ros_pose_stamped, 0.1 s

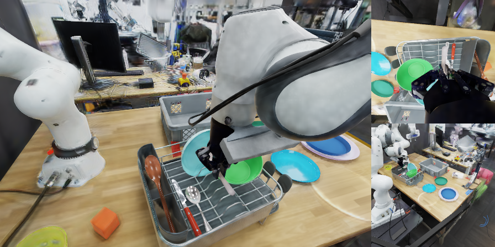R 455 408 195, 2 2 -100, -8 100 2, 13. Camera 186 576 545, 80 -23 -56, -27 -96 2
pose: {position: {x: 0.4549, y: 0.4075, z: 0.1954}, orientation: {x: -0.038, y: 0.999, z: 0.009, w: 0.008}}
gripper: {position: 0.0134}

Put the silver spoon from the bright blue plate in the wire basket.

pose: {position: {x: 0.4579, y: 0.4210, z: 0.1876}, orientation: {x: -0.038, y: 0.999, z: 0.001, w: -0.002}}
gripper: {position: 0.0000}
